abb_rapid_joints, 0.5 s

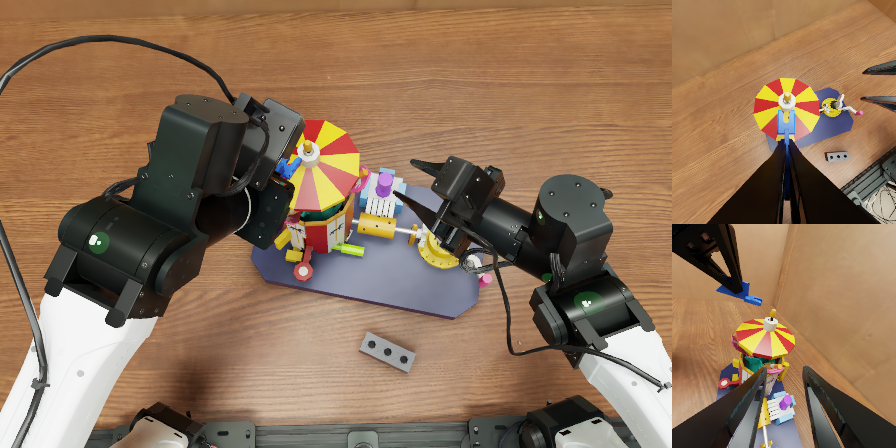R joints 18 57 38 4 -34 -26, 291 -55 282, 59 78 -22, 80 -52 29, 37. L joints -27 71 85 -64 3 4, 281 102 316, 54 -33 -77, -52 -86 0, 3. Camera 30 36 886, 33 -1 -94, -2 -100 0
T_ROB_R: MoveAbsJ [18.0,57.2,37.8,4.4,-34.0,-25.6], vmax, fine, tool0;
T_ROB_R: g_MoveTo 37.3;
T_ROB_L: MoveAbsJ [-26.6,71.3,84.6,-63.6,3.0,3.5], vmax, fine, tool0;
T_ROB_L: g_MoveTo 3.3;

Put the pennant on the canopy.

T_ROB_R: MoveAbsJ [18.0,57.2,37.8,4.4,-34.1,-25.6], vmax, fine, tool0;
T_ROB_R: g_MoveTo 38.4;
T_ROB_L: MoveAbsJ [-27.3,72.0,81.8,-59.4,2.4,3.0], vmax, fine, tool0;
T_ROB_L: g_MoveTo 0.0;
